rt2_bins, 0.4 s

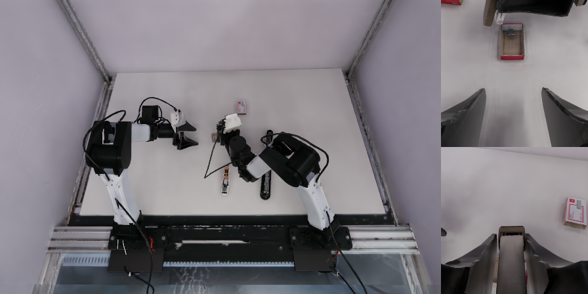R 415 16 87, 95 31 -1, 31 -95 -1, 26. L 392 135 50, 15 -95 -26, -99 -16 0, 60. Camera -167 -6 957, 49 3 -87, 0 -100 -3

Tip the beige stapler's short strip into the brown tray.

0 107 118 156 121 179 119 255 128 128 128 128 128 128 78
